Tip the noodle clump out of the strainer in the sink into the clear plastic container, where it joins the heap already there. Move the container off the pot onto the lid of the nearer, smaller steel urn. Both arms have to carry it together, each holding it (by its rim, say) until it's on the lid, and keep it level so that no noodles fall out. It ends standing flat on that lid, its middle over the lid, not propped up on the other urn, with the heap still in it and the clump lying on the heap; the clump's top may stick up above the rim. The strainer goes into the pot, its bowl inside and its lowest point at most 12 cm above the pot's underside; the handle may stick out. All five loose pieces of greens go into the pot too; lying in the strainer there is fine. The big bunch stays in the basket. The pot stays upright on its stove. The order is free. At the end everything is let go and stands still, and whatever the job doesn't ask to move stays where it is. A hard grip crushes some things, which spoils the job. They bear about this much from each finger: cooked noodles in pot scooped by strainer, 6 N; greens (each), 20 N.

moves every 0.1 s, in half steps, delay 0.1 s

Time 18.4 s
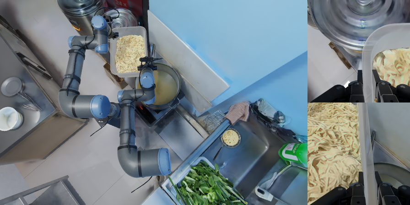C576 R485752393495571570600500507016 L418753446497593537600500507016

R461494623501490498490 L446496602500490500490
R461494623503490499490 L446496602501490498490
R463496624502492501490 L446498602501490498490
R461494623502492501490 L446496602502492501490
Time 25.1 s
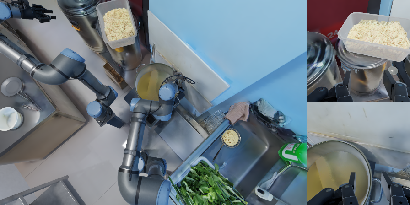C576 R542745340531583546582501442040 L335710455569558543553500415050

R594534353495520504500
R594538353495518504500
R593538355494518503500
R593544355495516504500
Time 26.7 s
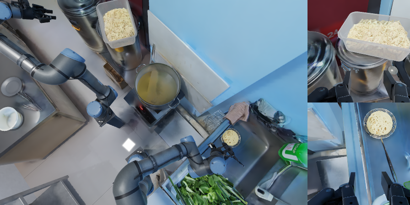C576 R609781237533591524558500419040 L335711455569558543553500415050

R584618435498506503500
R572630472
R565632491
R549620512499502502500
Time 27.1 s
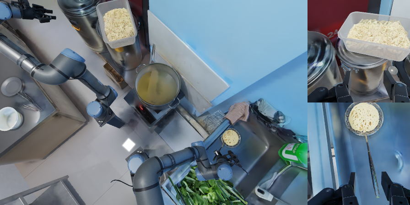C576 R623802229533592523556500417040 L335711455569558543553500415050

R540608514
R526578515
R521558512
R510528506
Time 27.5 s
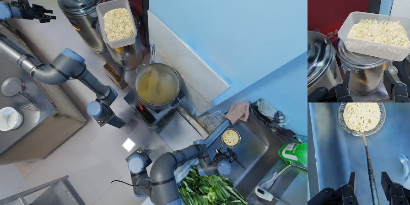C576 R629818232533592522555500417040 L335711455569558543553500415050

R505514503
hold
hold
hold
hold
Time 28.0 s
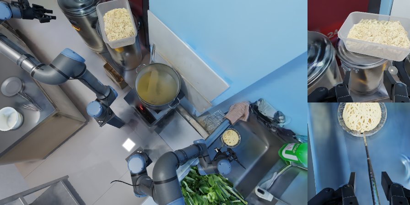C576 R629819232533592522555500417040 L335711455569558543553500415050

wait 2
R501514498500498500500
R504526498500496500500
R508550493500492500500
R509564492500490500500
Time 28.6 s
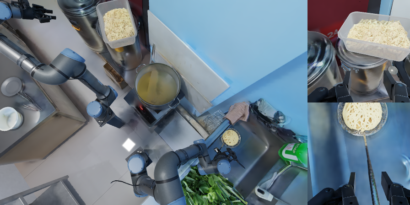C576 R630824232532592522557500418040 L335711455569558543553500415050

R513570494500490500500
R513564501500492500500
R517558507
R517554510
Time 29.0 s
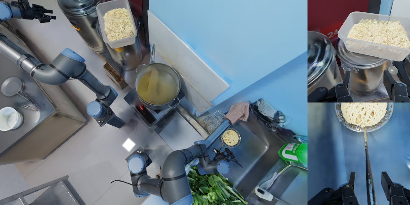C576 R632836232531592524561500421040 L335711455569558543553500415050

R515546511
R513538510
R506520506500500500460
R503508502500500500460
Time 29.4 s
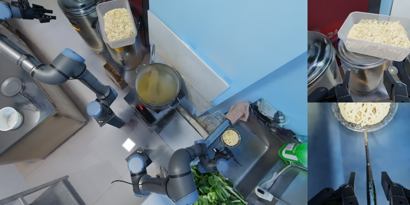C576 R635843233531592524561500421039 L335711455569558543553500415050

R500500500500500500462
R500500500500500500477
R500500500500500500487
R500500500500500500487
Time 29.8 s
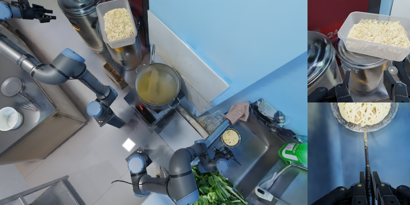C576 R635843233531592524561500421013 L335711455569558543553500415050

R500500500500500500487
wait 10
R501486503502500497490
R502470504506500494490
R506436506511500485490
R510412506515500481490
R514390508516500479490
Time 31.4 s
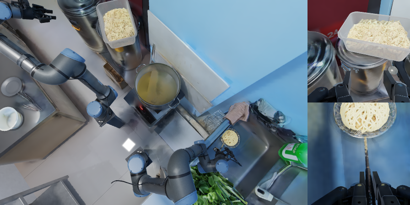C576 R635835234537589529561500421013 L335711455569558543553500415050

R518376513517500478490
R517368514515500478490
R519362515514500480490
R520358518512500484490
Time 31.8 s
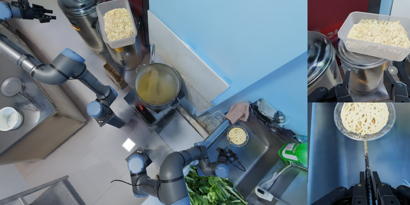C576 R638813237547580537561500421013 L335711455569558543553500415050

R522356517512500484490
R518370517511500485490
R516382516511500485490
R510412510508500491490
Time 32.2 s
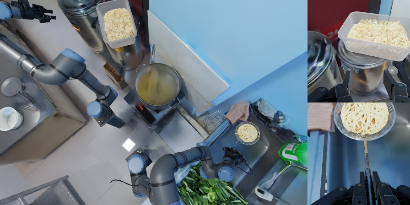C576 R642791240553574542561500421013 L335711455569558543553500415050

R509432508507500492490
R505466503
R502480501
R500490500
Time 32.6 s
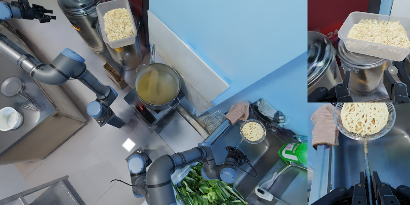C576 R643784241555571543561501421013 L335711455569558543553500415050

R500490500
R501490498
R501490498
R500492500
R502494501
hold
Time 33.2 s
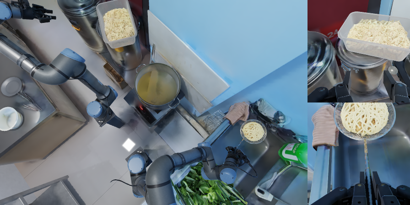C576 R643782240556571544561500421013 L335711455569558543553500415050

hold
hold
hold
R490494501497498501490
R480488502497496501490
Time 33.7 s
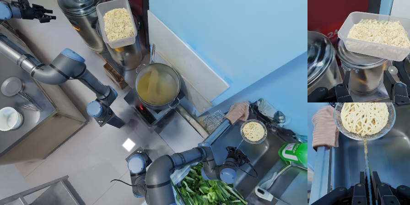C576 R642782240556571544561500421013 L335711455569558543553500415050

R459472504497490501490
R445464503497488501490
R423446506496482502490
R412438505494480503490
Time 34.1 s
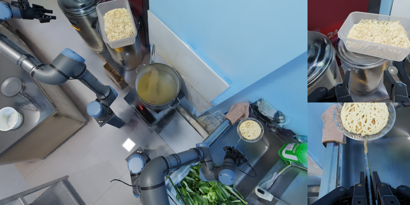C576 R633776241552572546567499426013 L335711455569558543553500415050

R400430514494474503490
R395428518494474503490
R393428526494474503490
R392430530494474503490
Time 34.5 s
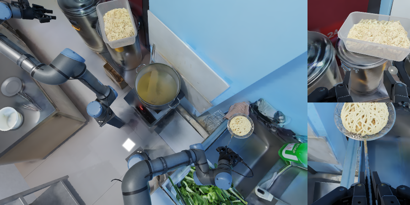C576 R614763244542575551578498437013 L335711455569558543553500415050

R395434541495474504490
R394436547496474502490
R398440557496474502490
R400442562497474501490
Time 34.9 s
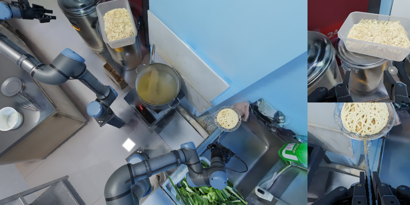C576 R595751252533577554587498451013 L335711455569558543553500415050

R401450572496474502490
R401450579497474501490
R405456588497476501490
R408458592497476501490
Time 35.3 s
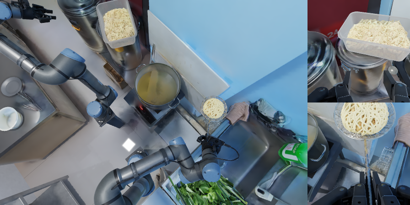C576 R577742266523579557594498466013 L335711455569558543553500415050

R410462600500476500490
R411464603500476500490
R411468610500478500490
R411470610500478500490
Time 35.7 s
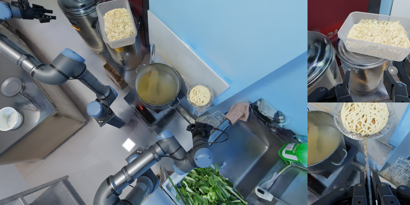C576 R561735285514579560598498480013 L335711455569558543553500415050

R412468613500478500490
R412468613500476500490
R411466615500478500490
R412470616500478500490
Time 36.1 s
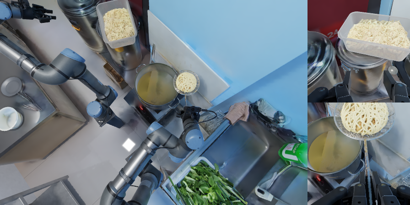C576 R544729306505579562600498495013 L335711455569558543553500415050

R411472617500478500490
R410474619497478501490
R408478620497480501490
R409478618499482502490
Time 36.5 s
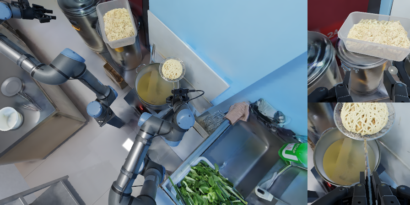C576 R527723327496579561600498509013 L335711455569558543553500415050

R407482617499482502490
R403480620498482503490
R402484619498484503490
R402488619498486503490
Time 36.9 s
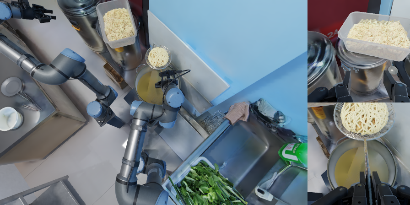C576 R510720349487579560598500520013 L335711455569558543553500415050

R401492616498486503490
R397492618499486506490
R396496616499488506490
R395498615499488506490
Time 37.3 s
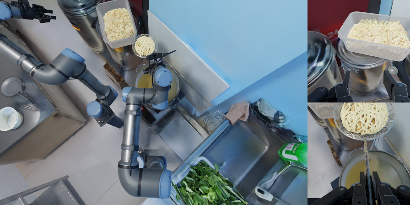C576 R491718370480579558596504528013 L335711455569558543553500415050

R393500614497490505490
R394502612496490507490
R390504610496492507490
R390506610496492507490
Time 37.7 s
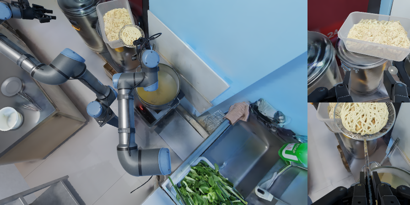C576 R472717390473579555594508534013 L335711455569558543553500415050

R389508609496492507490
R390510610496492507490
R394510603496492507490
R398508601496492507490
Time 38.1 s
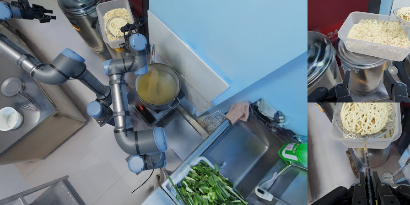C576 R451718410467579552591513539013 L335711455569558543553500415050

R415508583497494505490
R427508571497496505490
R451510548
R465506537498498503490
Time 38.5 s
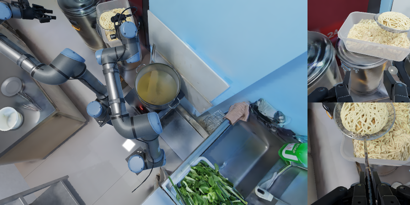C576 R438718423463578550589517541013 L335711455569558543553500415050

R483506518
R491504508
R497506501
R499506502
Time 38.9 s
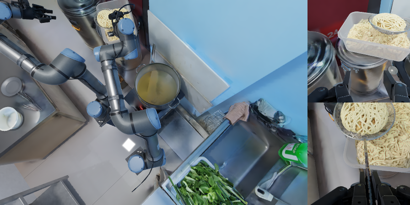C576 R436719425462578549589517542013 L335711455569558543553500415050

R499504502
R499504502
R499504502
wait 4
R501502503497502505490
R500502504494504510490
R499502509487510523490
R500502512482514531490
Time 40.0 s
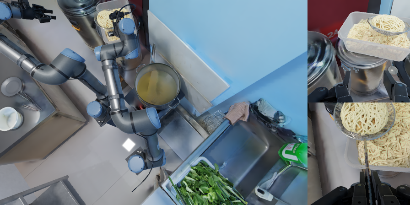C576 R435720426458578547589524539013 L335711455569558543553500415050

R502500517477520540490
R503498518475520543490
R509488521474522545490
R510482522473520547490
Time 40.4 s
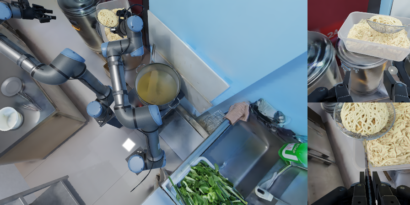C576 R435720430444571542583552522013 L335711455569558543553500415050

R515476522474520545490
R517480523475520543490
R519482523477520540490
R519482523479518536490
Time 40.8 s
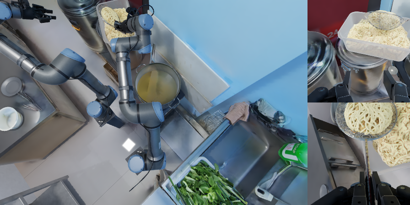C576 R438716434431560540566575502013 L335711455569558543553500415050

R520482518484514532490
R519482515486512529490
R517482514485512526490
R515484513486512524490
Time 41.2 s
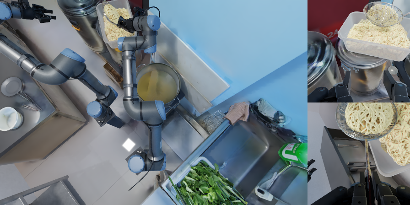C576 R441713437424551540551585488013 L335711455569558543553500415050

R516484512488510521490
R517488510489508519490
R516488512489508519490
R515490511490508517490
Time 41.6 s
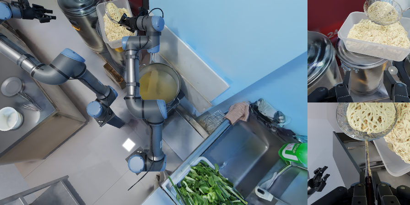C576 R443711440420544541538590479013 L335711455569558543553500415050

R511488509492508518490
R508486507492508518490
R492484502491506516490
R479482497493506512490
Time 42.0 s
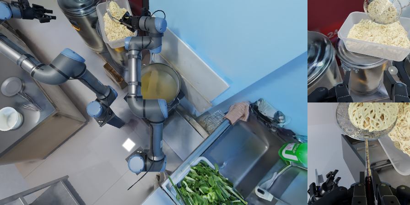C576 R444709441418537543527592472013 L335711455569558543553500415050

R460476489497502505490
R450472483500500500490
R457470478509492484490
R467480477515488474490
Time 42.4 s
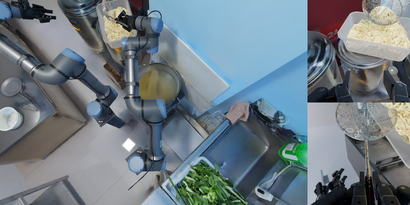C576 R436705439418537543527592472013 L335711455569558543553500415050

R477484473523482460490
R479484472526480455490
R480482470529476450490
R482486471528476451490
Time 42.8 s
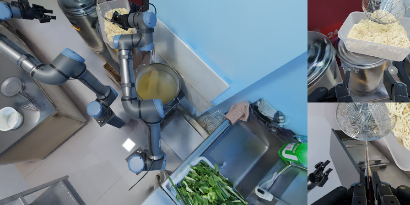C576 R432702434425552540554584491013 L335711455569558543553500415050

R483496477523480456490
R488498481520482461490
R492498486515488470490
R493500492510490478490
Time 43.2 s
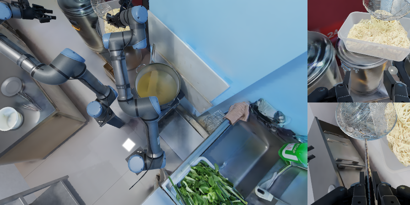C576 R429701430435564541573568510013 L335711455569558543553500415050

R499496495504494489490
R500492496
R502494497
R502496497
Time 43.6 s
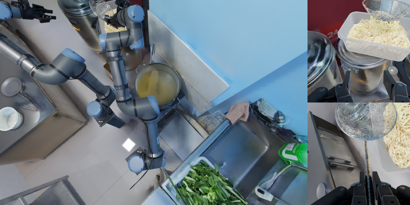C576 R429701430437566541576564513013 L335711455569558543553500415050

R502496497
R501496498
R502496501
hold
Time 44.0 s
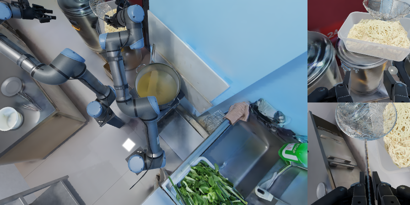C576 R429701430437566541576564513013 L335711455569558543553500415050

hold
hold
hold
hold
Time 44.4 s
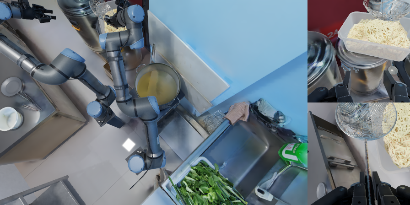C576 R429701430437566541576564513013 L335711455569558543553500415050

hold
hold
hold
hold
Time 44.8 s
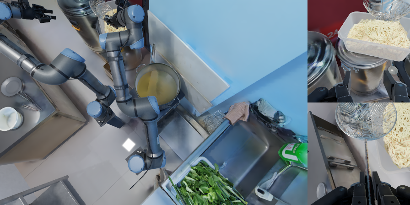C576 R429701430437566541576564513013 L335711455569558543553500415050

R511502488502500497490
R523504476501500494490
R548506449505500487490
R562512432507502483490
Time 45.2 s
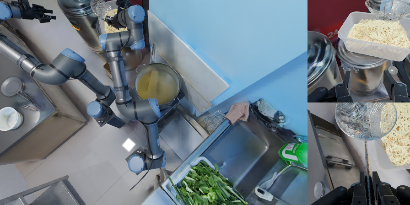C576 R433702426440568542578561514013 L335711455569558543553500415050

R592512405511500474490
R608516389513500470490
R626520369514500464490
R629526364515500462490
